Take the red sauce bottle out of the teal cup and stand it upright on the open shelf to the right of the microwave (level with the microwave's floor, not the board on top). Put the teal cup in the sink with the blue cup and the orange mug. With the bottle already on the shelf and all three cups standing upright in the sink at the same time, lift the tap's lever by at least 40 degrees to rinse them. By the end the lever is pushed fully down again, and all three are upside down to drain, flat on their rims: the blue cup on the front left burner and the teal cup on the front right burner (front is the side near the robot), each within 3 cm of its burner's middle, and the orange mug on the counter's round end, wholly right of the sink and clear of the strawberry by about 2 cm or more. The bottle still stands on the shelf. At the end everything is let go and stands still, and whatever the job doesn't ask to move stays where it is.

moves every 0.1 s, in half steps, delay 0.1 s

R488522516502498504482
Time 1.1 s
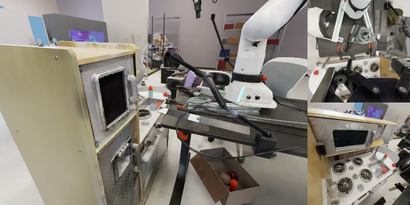C523 R559472461507595470462475411088e652415414

R477544533505498507482
R467566548506496511485
R475560542506496508495
R475564544506494508500
R471566549508494509500
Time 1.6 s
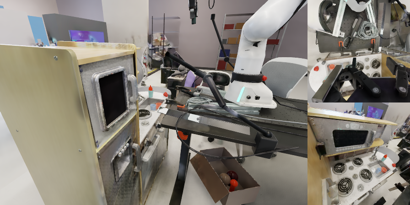C523 R555479466503596472463475410070e650414415

R467572556511494512500
R476558543508494509500
R476560543508494509500
R472564547509494511500
R469572555511492512500
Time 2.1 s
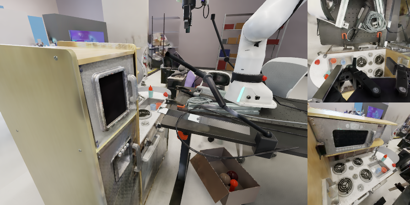C523 R549490474498597476466477409070e646412418

R478558541509494508500
R476560543508494507500
R471562546509494508500
R467570553511492512500
R475558542509492508500
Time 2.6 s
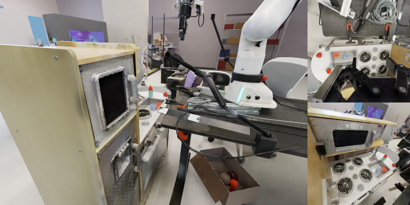C523 R543501483493598481469480407070e641410421

R475562542509492508500
R469564545508494509500
R466570552509494511500
R473556540506494508500
R470560540508494509500
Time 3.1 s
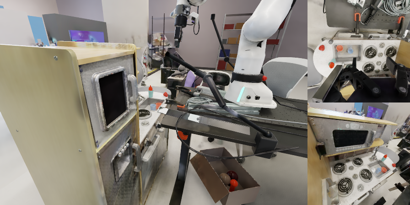C523 R538512491488598486473484405070e633408427

R465562541508494512500
R459570547507494514500
R471556536505494510500
R470560540506494508500
R465562547508494509500
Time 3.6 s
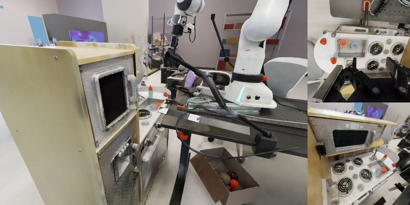C523 R533523498483598490476487404070e623407432

R459568554509494513500
R469554545508496509500
R468556549509496508500
R464558554509494508500
R458564561511494509500
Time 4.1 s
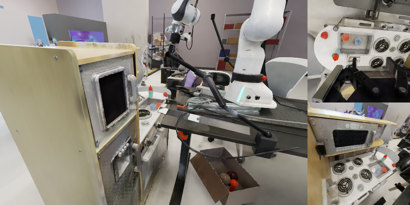C523 R527534505477597494479489403070e610407437

R467552553510494506500
R464558556512494505500
R462562560512494508500
R458564561513494509500
R466556552512496505500
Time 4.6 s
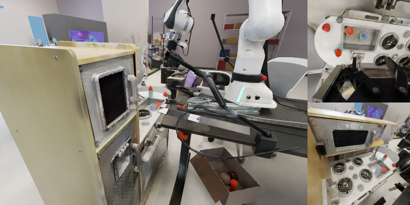C523 R521544513472596498482492402070e596411441

R471552549510496504500
R474544546509496505500
R475536544509496505500
R479532540509496505500
R481526534507496504500
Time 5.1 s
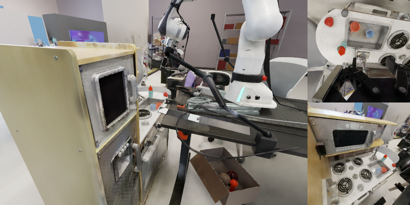C523 R517553519469595501483496401070e583416445

R482522530506498505500
R485518527506498505500
R486516525506498505500
R488514524506498502500
R488514524506498502500
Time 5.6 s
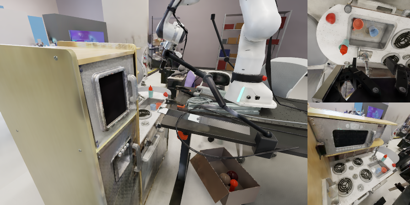C523 R515558522468595503484498401070e579419448

R490510521506498502500
R494506516
R497504513
R496500510
R496498510
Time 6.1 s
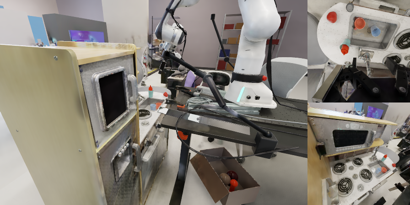C523 R514559524467594504485499401070e577420449

R496498510
R498500509
R498500506
hold
hold
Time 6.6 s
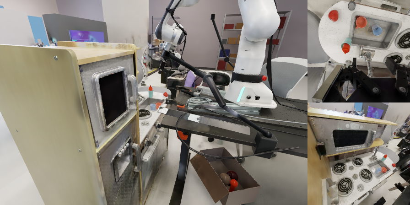C523 R513559525466594505485500401070e577421450

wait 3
R494522519500498516500
R489544538499494531500
R493544542501494527500
R493556554499492531500
R477560554499488538500
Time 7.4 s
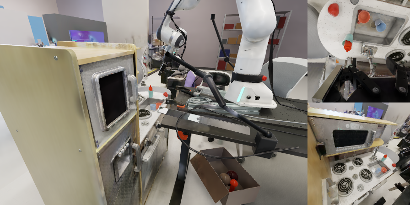C523 R513564529456590506486500401070e576424456

R470544540497490534500
R471550549500490537500
R468554552500488543500
R470542540501490535500
R475548544501490535500
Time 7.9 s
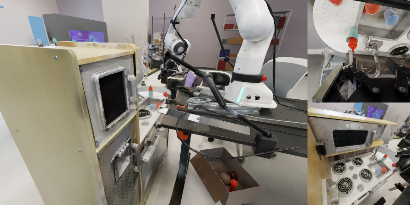C523 R511574537437578503492497400070e575433469

R475544542501490535500
R472542539501490535500
R478530529501492527500
R481526526499494523500
R480520520500494521500
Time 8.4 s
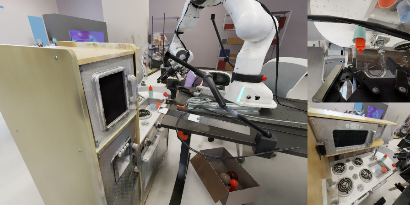C523 R509582545424565502496497400070e575444480

R479516519500494521500
R484514515500494518500
R487514512500494516500
R488512511500496516500
R488510508500496516500
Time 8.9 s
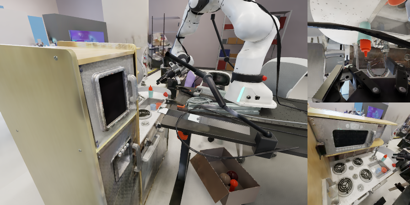C523 R507586549418557501497498400070e576450485

R488510508500494516500
R490506505500494513500
R492502501499496510500e492518506
R493498496499496507500e490512499
R492496493498496506500
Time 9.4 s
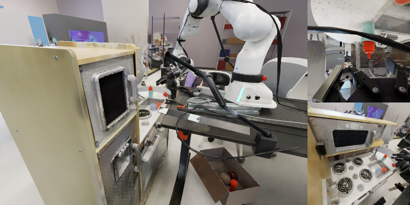C523 R506588551415553501498499400070e577455488

R495496493497496503500
R497496492
R498498493
R498498493
R500500494
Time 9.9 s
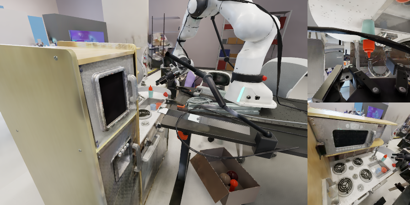C523 R505588550414551500500499400070e576455488

hold
hold
hold
hold
hold
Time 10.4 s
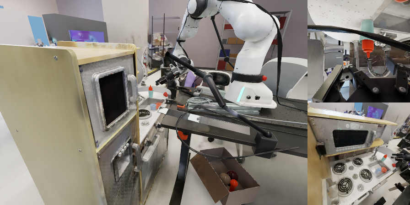C523 R505588550414551499500498400070e575456487

hold
R477518499
R454536498
R436550498499500502500
R431556501
R437556506
R454546513
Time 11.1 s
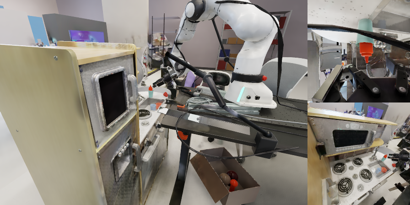C523 R498593548413550497501496400070e572461488

R469534518
R481522518
R487514518501504496500e485516495
R491510516501504496460e487510494
R494510513502504494460
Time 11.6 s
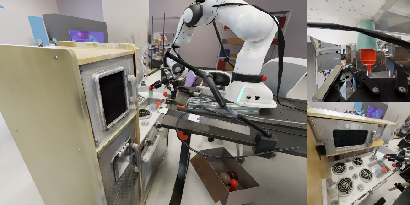C523 R493597548413549497501496400069e570466488

R495508509503502497460
R498508509503502497460
R501508508503502497460
R501508508503502497464
R502508504501502496469
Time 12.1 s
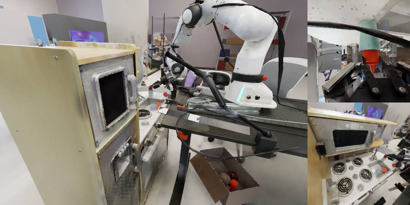C523 R492597549413549498501496400032e568467487

R502506501500502497469
R501506498500500497469
R503506497
R503506497
R504506498
R504506498
R507496495
R511484494
R511470491
R512454489
R513436488
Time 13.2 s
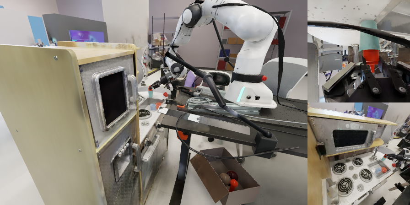C523 R492597550414551499500497400032e568466487

R510416485
R506398484
R506390481
R503390487
R501394490
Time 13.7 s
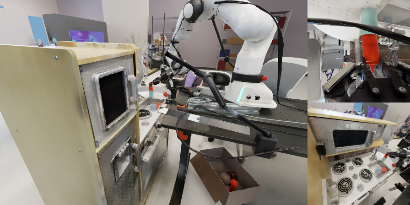C523 R493588552414552500499498400032e569460485

R502416489
R503438484
R505458478
R507468477
R505470478
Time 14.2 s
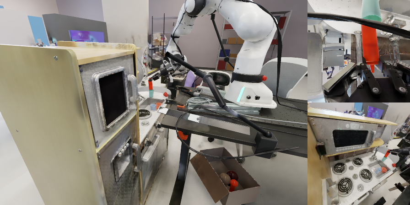C523 R492580553414552500499497400032e570454483

R504468483
R500472487
R499480492e499488492
R498490493
R498500496
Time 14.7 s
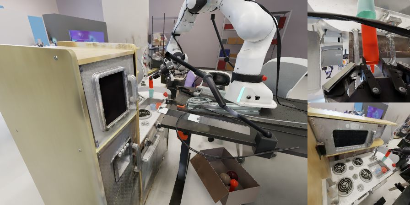C523 R493576551414552499500497400032e571450482

R499504502
R499504504
R498504506
R498506506
R496506505
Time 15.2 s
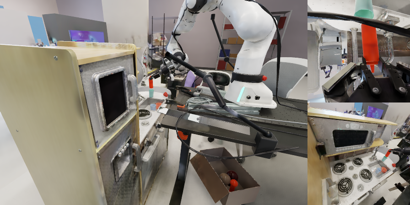C523 R493576550414551497501496400032e571450481

R496506505
R496506505
R498506506
R498504506
R496502507
R496500507
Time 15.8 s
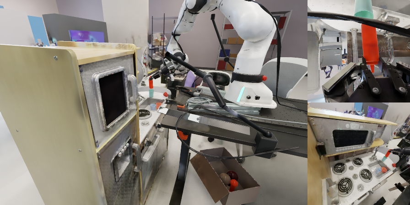C523 R493576550414551498500496400032e570450481

R496500505
R497500503
hold
hold
hold
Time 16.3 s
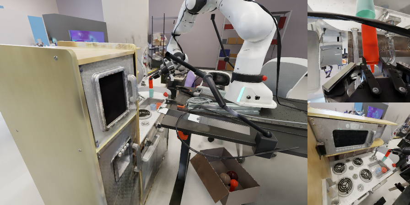C523 R493576550414551498500496400032e570450481

hold
R503462479503502500490
R507422458
R507386437505500497490
R509358423507500495490
R502348415508502494490
R498350411508502491490
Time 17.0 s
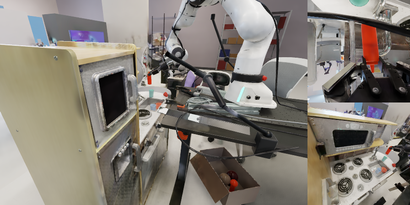C523 R490564546413549499501498400032e572442475

R484360412508502491490
R471368417506502490490
R456392428505502491490
R446412440505502491490
R436446458502502491490
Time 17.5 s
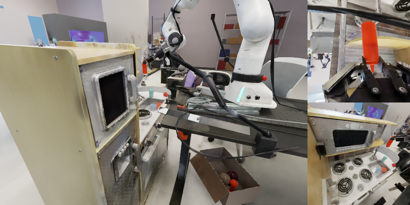C523 R480539534414550501500503400032e577426461

R432474475502502491490
R453490491502502491490
R445502503502502494490
R436510510502502494490
R447512512502502494490
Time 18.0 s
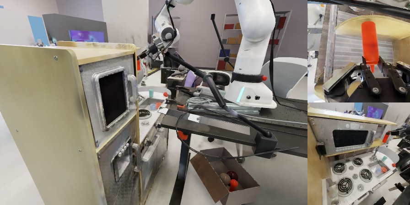C523 R468533529414551501501503400032e575425457

R464516511504504493490
R484518510504504493490
R496518510502504494490
R502516510502504494490
R502516510501504496490
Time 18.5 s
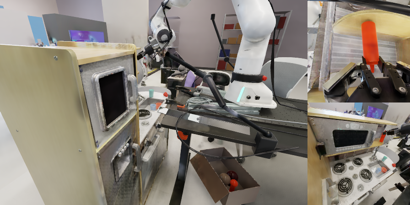C523 R462535529414552501501503400032e571428458

R502514510501504496490
R502510510
R503506508
R505506507503504497535
R505504507501504496535
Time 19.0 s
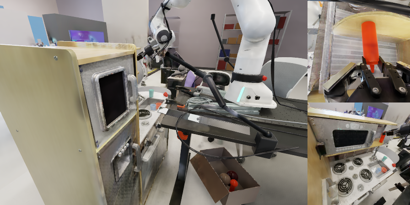C523 R461536530415552501501503400032e570429459

R505506507503504497535
R502502504503502497526
R500500503501500498516
R500498503501500498506
R523496501
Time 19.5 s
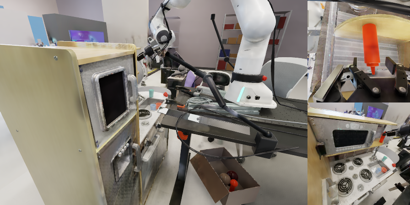C523 R462537530415553502500504400067e570429459

R545494500
R573496495
R595496487
R601492478
R596484472500494503500
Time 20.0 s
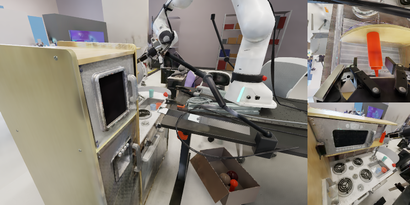C523 R470539534416555505497504400066e573428460

R583480468500492503500
R571480466499492504500
R558480466499492504500
R550482467500492506500
R543482468500492506500
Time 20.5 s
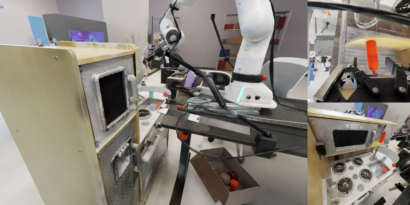C523 R481540534417555506496504400066e578424459

R539482470500492506500
R536482473500492506500
R536482473499492504500
R535480475499492504500
R529480475499492504500
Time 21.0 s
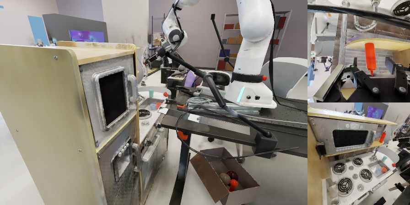C523 R486540533417555505496504400066e580422458

R522480474500492506500
R518480473500492506500
R517482475500492506500
R515482476500492506500
R515482476499492504500
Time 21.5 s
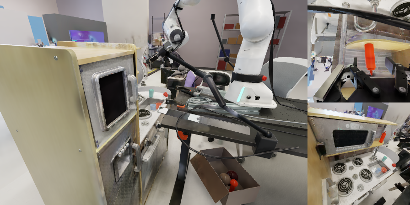C523 R487540532417555505497504400066e581422458

R514484481500494503500
R510486485
R505492491
R500498494
hold
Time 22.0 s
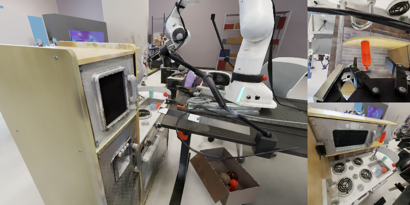C523 R489537530415553503500504400066e584420456

R497506500
R496506502
R497504503
R499504504
R498504506
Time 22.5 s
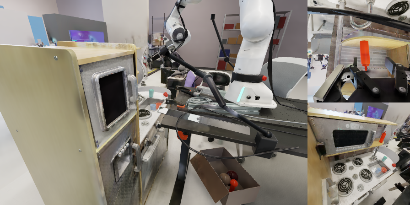C523 R489537529415553502500504400066e584420456

R498504506
R499504504
R497504503
R497506503e496504505
R500512503497500497500e495506506
R502520501495498493500e492508509
R506530500492498488500e491510513
R509540502487498484500e488514516
R513548503486498480500e488518524
R516558506484498476500e486522528
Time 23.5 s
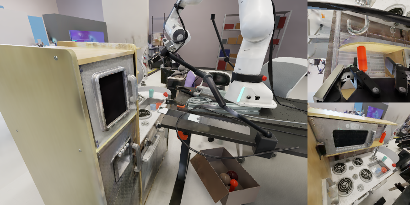C523 R491541527419558497504501400066e583421457

R519564509484500473500e485524532
R522570511482502469500e484528534
R524574515482502466500e483532538
R524578518483504464500e485534542
R526580522485504463500e485538545
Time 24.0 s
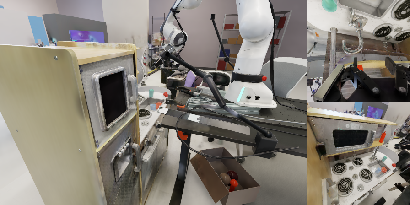C523 R497554526431572487507489401066e580424462

R525580527487506463500e486540546
R525578532490508462500e489542549
R523576538493510462500e491544550
R520574541496512465500e492546552
R513570546498512466500e495550554
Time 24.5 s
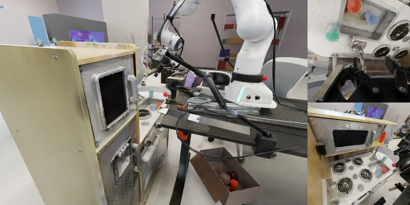C523 R505569529452586481504481402066e578431469

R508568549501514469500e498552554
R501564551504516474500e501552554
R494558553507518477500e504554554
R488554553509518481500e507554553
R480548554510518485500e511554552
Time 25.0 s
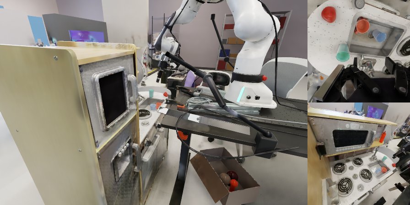C523 R510581535472595484496482402066e578439477

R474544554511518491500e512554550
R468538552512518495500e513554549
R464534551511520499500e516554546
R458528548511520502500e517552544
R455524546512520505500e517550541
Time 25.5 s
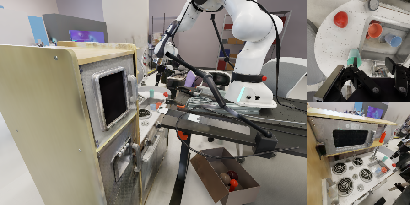C523 R508589542481598493488490401066e579447485

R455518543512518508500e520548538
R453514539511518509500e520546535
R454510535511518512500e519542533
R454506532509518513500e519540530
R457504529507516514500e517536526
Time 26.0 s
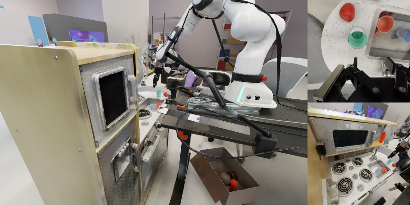C523 R503593548481598502482498402066e582454490

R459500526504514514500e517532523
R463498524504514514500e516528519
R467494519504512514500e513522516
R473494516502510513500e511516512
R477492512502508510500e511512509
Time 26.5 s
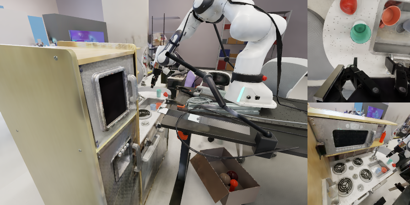C523 R500595550477597506477501403066e584458493

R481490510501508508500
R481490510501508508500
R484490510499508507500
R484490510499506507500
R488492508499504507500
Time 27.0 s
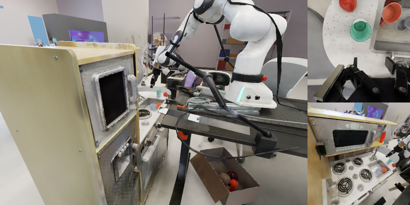C523 R498595551476597507476501403066e584459494

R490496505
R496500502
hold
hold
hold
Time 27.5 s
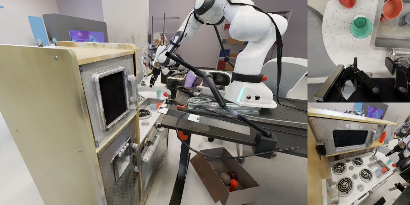C523 R497594552473596507474499403066e586460495

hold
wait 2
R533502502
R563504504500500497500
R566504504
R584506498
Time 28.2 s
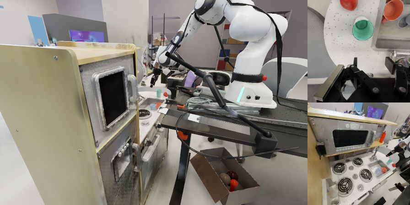C523 R500595553473596507473499404066e587460496

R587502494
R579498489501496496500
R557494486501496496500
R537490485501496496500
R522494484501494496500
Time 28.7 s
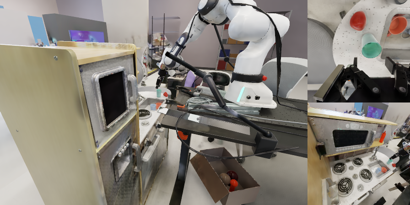C523 R511598555473596507472499404066e593460498

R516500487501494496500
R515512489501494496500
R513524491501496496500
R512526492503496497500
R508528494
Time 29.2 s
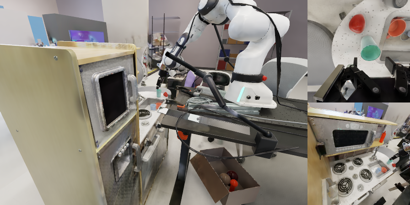C523 R512599554474596506472499404066e593460498

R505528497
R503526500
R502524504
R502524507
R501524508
